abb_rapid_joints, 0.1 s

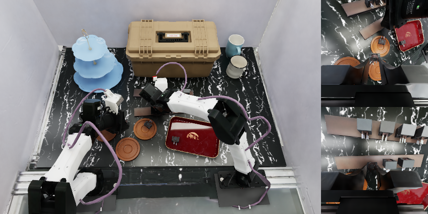R joints 52 121 90 -36 26 44, 336 25 39, 56 -1 -83, 2 -100 2, 31. L joints -6 59 32 -21 32 7, 237 185 98, 50 -60 -63, -54 -78 31, 31. Camera -164 50 946, 49 -3 -87, -5 -100 0
T_ROB_R: MoveAbsJ [52.0,121.3,90.2,-36.4,26.1,44.2], vmax, fine, tool0;
T_ROB_R: g_MoveTo 31.0;
T_ROB_L: MoveAbsJ [-6.5,59.1,31.8,-20.9,32.4,6.7], vmax, fine, tool0;
T_ROB_L: g_MoveTo 30.9;

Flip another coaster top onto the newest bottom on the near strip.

T_ROB_R: MoveAbsJ [51.6,121.6,89.8,-34.7,26.0,44.3], vmax, fine, tool0;
T_ROB_R: g_MoveTo 20.0;
T_ROB_L: MoveAbsJ [-6.7,58.1,31.6,-18.4,32.7,6.1], vmax, fine, tool0;
T_ROB_L: g_MoveTo 20.1;
